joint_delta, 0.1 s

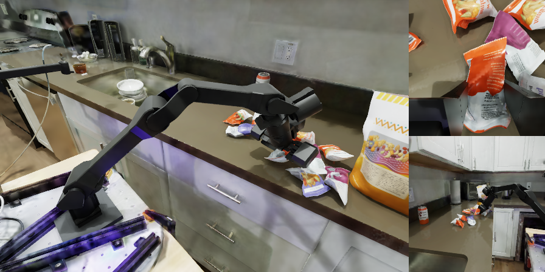R joints -33 139 128 -51 -15 -24, 511 -283 28, 52 -4 -85, -10 -100 -2, 39. Camera -24 -485 442, 57 60 -56, 72 -69 1

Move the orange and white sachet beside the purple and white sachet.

R500498498502500500491
